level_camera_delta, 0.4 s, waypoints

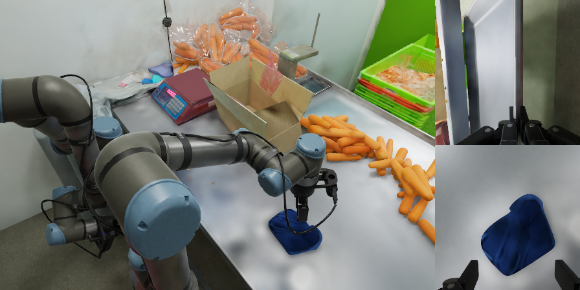R 272 838 581, 11 99 5, -9 5 -99, 88. L -327 1054 671, 71 52 48, -42 86 -30, 7. Camera 991, 0 69 73, 100 0 0

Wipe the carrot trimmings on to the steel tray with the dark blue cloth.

R501595492496520513500 L500500500500500500493
